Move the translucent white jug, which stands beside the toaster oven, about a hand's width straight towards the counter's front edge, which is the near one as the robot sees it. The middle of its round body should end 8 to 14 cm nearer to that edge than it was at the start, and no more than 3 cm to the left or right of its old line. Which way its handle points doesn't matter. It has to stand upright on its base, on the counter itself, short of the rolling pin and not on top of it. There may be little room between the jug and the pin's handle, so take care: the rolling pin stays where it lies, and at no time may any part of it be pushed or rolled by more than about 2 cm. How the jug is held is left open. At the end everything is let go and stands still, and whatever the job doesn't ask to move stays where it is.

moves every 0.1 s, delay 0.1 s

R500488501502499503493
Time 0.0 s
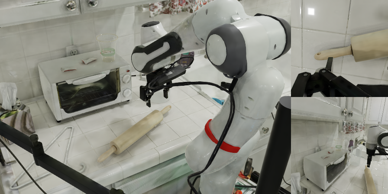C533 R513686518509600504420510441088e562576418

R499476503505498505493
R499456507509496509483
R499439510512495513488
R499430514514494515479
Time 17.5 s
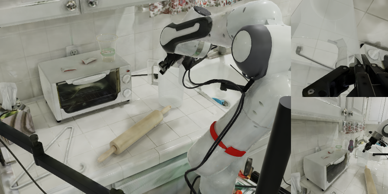C533 R519663545464586535435504424005e577579413

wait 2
R502501498
R503502496
R503502496
R504503494
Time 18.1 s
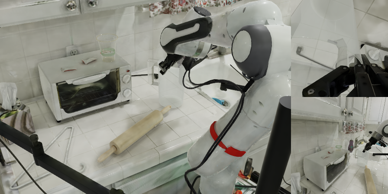C533 R519664544464586535435504424005e577579413

R504503493
R503504494
R502504495
R501503496
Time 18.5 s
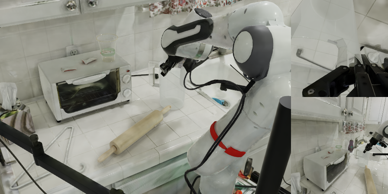C533 R520665543464587535435504424005e578579412

R501502497
R501500498
hold
hold
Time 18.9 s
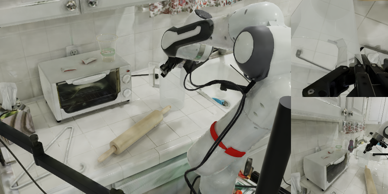C533 R520666543464586536435504424005e578579412

hold
hold
hold
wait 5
R500500500499500499534
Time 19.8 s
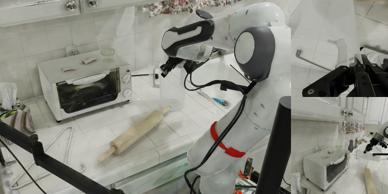C533 R520666542464586536435504424005e578579411

R500500500499500499534
R500500500499500500532
R500501500499500500522
R500502500499500500513
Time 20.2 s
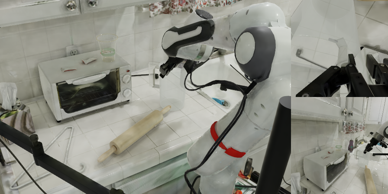C533 R520665542464586536435505424031e578579411

hold
hold
hold
hold
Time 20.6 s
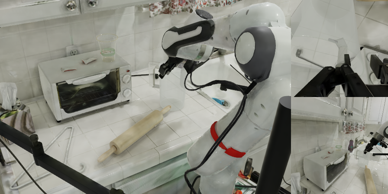C533 R520665542464586536435504424039e578579411

hold
hold
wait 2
R503491498500500500518
R507482495500500500518
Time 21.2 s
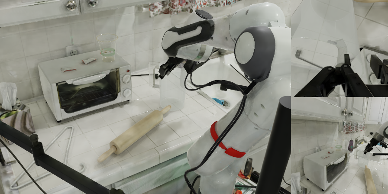C533 R520666542464587535435504424041e579579411

R513467489500500500532
R517455482501500500523
R520446477501500500527
R521443474501500500517
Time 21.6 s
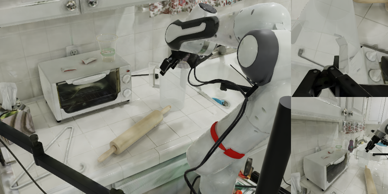C533 R524658540464587534436503424074e580580407

R515458479501501500509
R509475486
R503491492
R500500496
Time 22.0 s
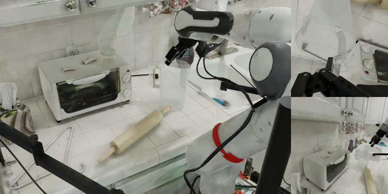C533 R528646535463586535436503423088e584584398

R500503497
R500502498
R500502498
hold
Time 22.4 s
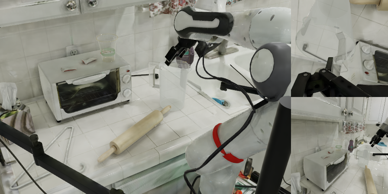C533 R528646535465587535435504424088e584584398

hold
hold
hold
hold
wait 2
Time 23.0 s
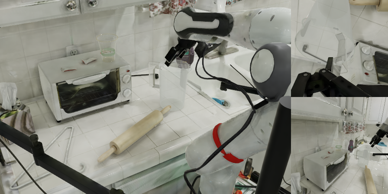C533 R528646534465587534435504424088e584584398

hold
hold
hold
hold
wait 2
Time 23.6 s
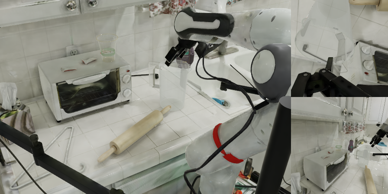C533 R528646534465587535435504424088e584584397

hold
hold
hold
hold
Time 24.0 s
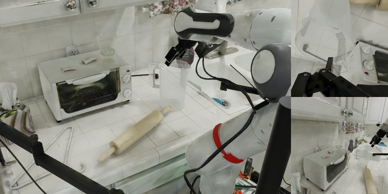C533 R528646534465587535435504424088e584584397

done
